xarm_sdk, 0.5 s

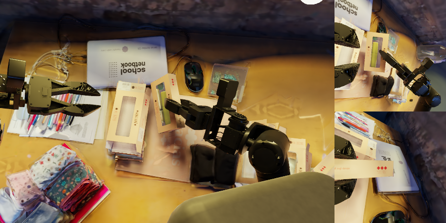R 437 76 118, 55 63 -55, 26 -76 -60, 34. L 383 278 236, 15 -85 -50, -99 -17 0, 29. Camera 152 75 869, 31 2 -95, 5 -100 0
right.set_servo_cartesian([437.4, 75.8, 118.0, -132.7, -35.1, -13.3])
right.set_gripper_position(309)
left.set_servo_cartesian([383.0, 278.3, 236.4, 179.5, -59.8, -79.8])
left.set_gripper_position(271)

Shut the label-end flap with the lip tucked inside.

right.set_servo_cartesian([410.9, 71.0, 66.2, -121.9, -21.2, -29.9])
right.set_gripper_position(287)
left.set_servo_cartesian([382.8, 277.4, 235.9, 179.4, -59.8, -79.7])
left.set_gripper_position(277)
